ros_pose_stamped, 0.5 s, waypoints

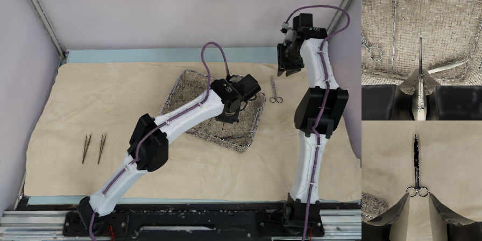R 532 -351 112, 42 -1 -91, 0 -100 1, 26. L 341 -118 86, 47 -10 -88, -25 -97 -2, 3. Camera -174 27 934, 52 1 -86, 0 -100 -1
right_pose: {position: {x: 0.5323, y: -0.3507, z: 0.1124}, orientation: {x: 0.976, y: 0.003, z: 0.215, w: 0.004}}
right_gripper: {position: 0.0258}
left_pose: {position: {x: 0.3407, y: -0.1182, z: 0.0863}, orientation: {x: 0.961, y: -0.124, z: 0.245, w: 0.023}}
left_gripper: {position: 0.0028}

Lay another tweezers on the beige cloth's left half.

right_pose: {position: {x: 0.5323, y: -0.3507, z: 0.1125}, orientation: {x: 0.976, y: 0.003, z: 0.216, w: 0.004}}
right_gripper: {position: 0.0267}
left_pose: {position: {x: 0.3472, y: -0.1265, z: 0.1134}, orientation: {x: 0.953, y: -0.116, z: 0.274, w: 0.050}}
left_gripper: {position: 0.0000}
